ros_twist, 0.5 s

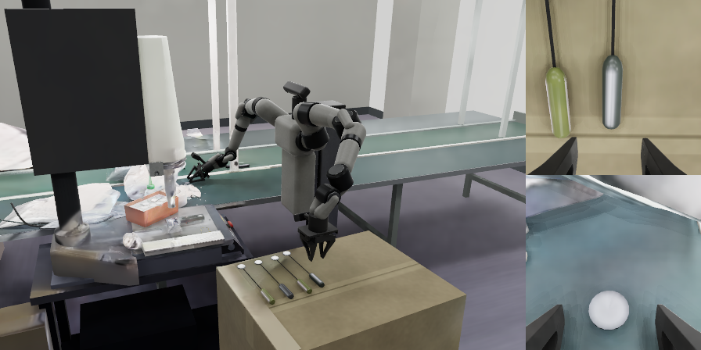R 382 -549 21, 87 -1 -49, -1 -100 0, 53. L 261 627 174, 0 0 -100, -100 -8 0, 37. Base. Camera 841 1690 867, -34 -88 -34, -93 36 0

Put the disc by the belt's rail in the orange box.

right_twist: {linear: {x: 0.017, y: 0.003, z: -0.007}, angular: {x: 0.01, y: 0.00, z: 0.01}}
right_gripper: {position: 0.054}
left_twist: {linear: {x: 0.000, y: 0.000, z: 0.000}, angular: {x: 0.00, y: 0.00, z: 0.00}}
left_gripper: {position: 0.039}
cmd_vel: {linear: {x: 0.000, y: 0.000}, angular: {z: 0.000}}
